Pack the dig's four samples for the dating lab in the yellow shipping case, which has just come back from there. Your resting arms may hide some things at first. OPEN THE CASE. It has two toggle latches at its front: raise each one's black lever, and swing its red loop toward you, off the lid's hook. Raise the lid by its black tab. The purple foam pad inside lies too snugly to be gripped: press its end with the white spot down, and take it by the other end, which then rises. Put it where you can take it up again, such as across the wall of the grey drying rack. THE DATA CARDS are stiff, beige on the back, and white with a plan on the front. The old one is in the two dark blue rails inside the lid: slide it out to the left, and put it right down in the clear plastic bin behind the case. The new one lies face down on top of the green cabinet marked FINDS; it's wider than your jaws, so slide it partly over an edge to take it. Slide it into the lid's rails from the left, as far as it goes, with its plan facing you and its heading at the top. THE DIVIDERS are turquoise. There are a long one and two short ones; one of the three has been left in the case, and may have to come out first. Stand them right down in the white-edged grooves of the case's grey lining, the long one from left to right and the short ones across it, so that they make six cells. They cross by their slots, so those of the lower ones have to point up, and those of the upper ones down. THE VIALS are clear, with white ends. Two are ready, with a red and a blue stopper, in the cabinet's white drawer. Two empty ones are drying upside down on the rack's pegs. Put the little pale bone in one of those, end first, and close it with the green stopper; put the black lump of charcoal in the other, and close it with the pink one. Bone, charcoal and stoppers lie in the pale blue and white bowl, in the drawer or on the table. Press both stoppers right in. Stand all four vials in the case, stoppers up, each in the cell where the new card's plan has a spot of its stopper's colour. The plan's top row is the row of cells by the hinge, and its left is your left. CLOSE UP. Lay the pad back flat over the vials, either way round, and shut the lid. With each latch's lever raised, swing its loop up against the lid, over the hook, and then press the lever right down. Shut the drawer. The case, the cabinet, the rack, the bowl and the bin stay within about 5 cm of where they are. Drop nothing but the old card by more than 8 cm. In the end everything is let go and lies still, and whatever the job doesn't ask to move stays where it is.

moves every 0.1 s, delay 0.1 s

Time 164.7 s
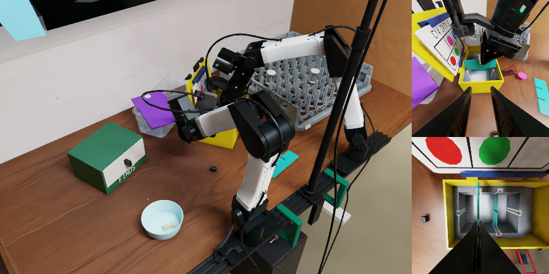C542 R516695503467594512533499594003 L505684479533542584593501463030

hold
hold
hold
hold
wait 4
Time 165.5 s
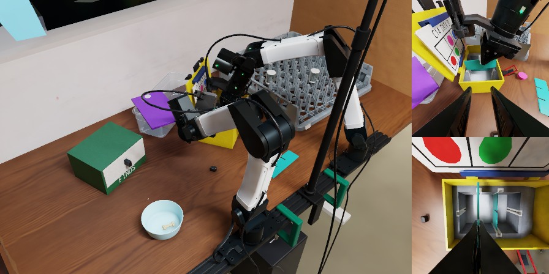C542 R516696503467594512533499594003 L505684479533542584593501463030

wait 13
R498502500
R498506500500500499498
R498509500
R499509501499500498498
R499506501
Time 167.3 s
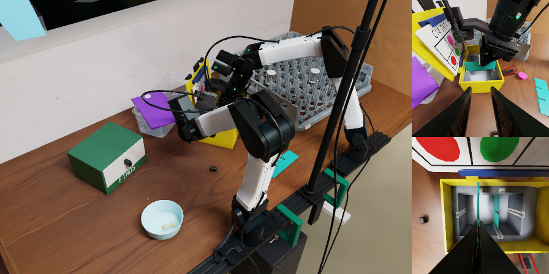C542 R515698503468594512534500594003 L505684479533542584593501463030

R500502501
R500502501
R500502501
hold
R500502501
hold
R500502501
hold
R501504502
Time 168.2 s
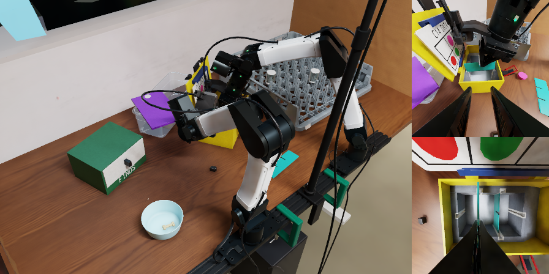C542 R515698503469594512534500594003 L505684479533542584593501463030

R501506503
R501510502499500498498
R501514502
R501514502
R502513501
R502509500
R501505500
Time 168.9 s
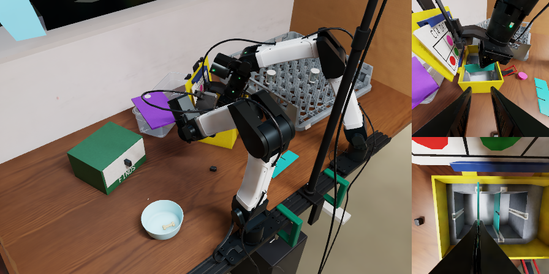C542 R515700504471595511534499594003 L505684479533542584593501463030

R501504500
R501504500
R501504500
R501504500
R502503499
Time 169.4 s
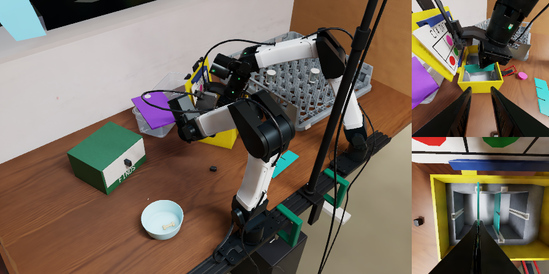C542 R514701504470595511534499594003 L505684479533542584593501463030

R502503499
R502503499
R502502499
R502502499
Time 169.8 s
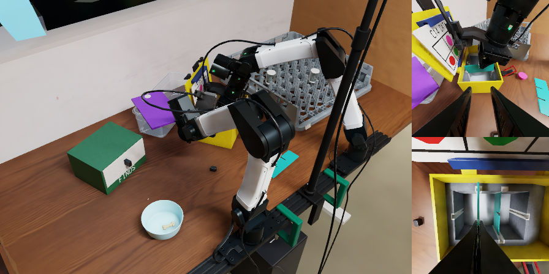C542 R514701504470595511534500594003 L505684479533542584593501463030

R502501499
R502501499
hold
hold
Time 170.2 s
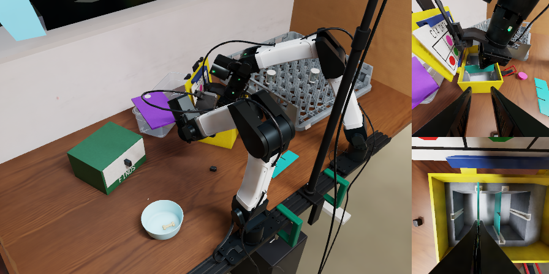C542 R515701504470595511534500594003 L505684479533542584593501463030

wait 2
R501501499501500502498
R500501499501501503498
R500502498501501504498
R500501498501501504498
R500501498501501504498
